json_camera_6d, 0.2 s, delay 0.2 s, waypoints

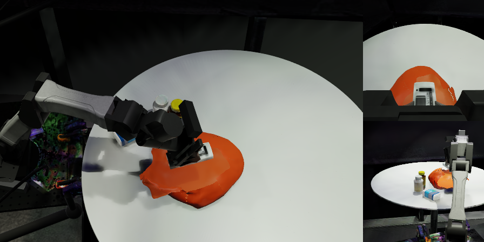R 33 85 1226, 79 15 60, 25 80 -54, 35. Camera 1172, 1 -59 -81
{"arm": {"position": [0.033, 0.085, 1.226], "rotation": [0.563, -0.573, -0.595, 0.251, 0.805, -0.538], "gripper": 0.035}}

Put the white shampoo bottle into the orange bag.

{"arm": {"position": [0.051, 0.078, 1.200], "rotation": [0.476, -0.632, -0.612, 0.285, 0.769, -0.573], "gripper": 0.000}}
